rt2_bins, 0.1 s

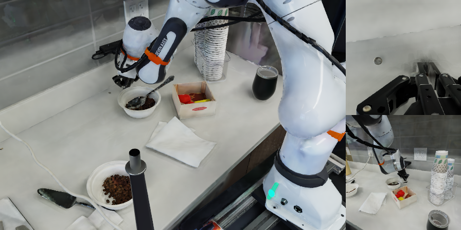R 705 77 15, 39 -2 -92, -5 -100 0, 9. Camera -197 602 745, 58 -50 -65, -64 -77 2

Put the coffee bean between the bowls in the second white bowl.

0 126 128 136 128 128 128 254
